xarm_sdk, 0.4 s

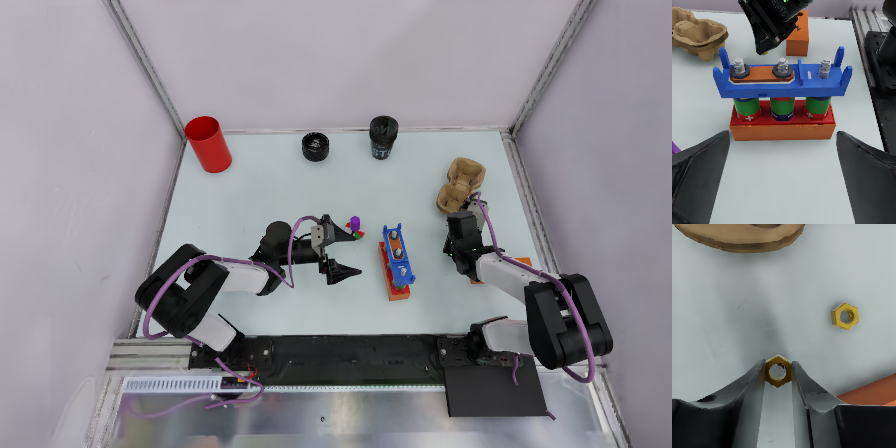R 289 -295 45, 69 -26 -68, -33 -94 3, 22. L 210 0 153, 11 -99 -4, -99 -11 1, 87. Camera -183 30 969, 51 1 -86, 0 -100 -2
right.set_servo_cartesian([289.4, -295.1, 45.4, 177.6, -47.4, -17.5])
right.set_gripper_position(213)
left.set_servo_cartesian([210.4, -0.2, 152.6, 168.4, -87.4, -72.0])
left.set_gripper_position(842)

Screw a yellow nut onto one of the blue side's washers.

right.set_servo_cartesian([282.6, -277.7, 148.8, 176.1, -44.7, -7.9])
right.set_gripper_position(85)
left.set_servo_cartesian([210.1, -0.1, 152.3, 167.1, -87.4, -70.7])
left.set_gripper_position(848)
